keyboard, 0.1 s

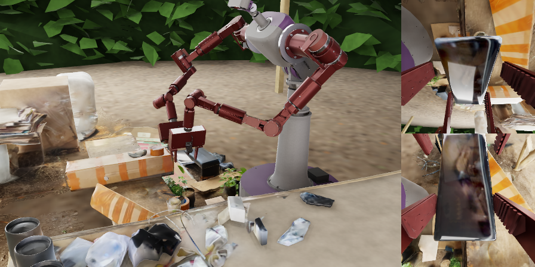R -102 748 1766, 21 80 -56, -94 0 -34, 73. L -71 737 1687, -9 97 23, -94 0 -35, 91. Camera 1058, 0 34 94, 100 0 0

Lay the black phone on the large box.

R> a8 w18 e1 x12 L> d4 r15 s8
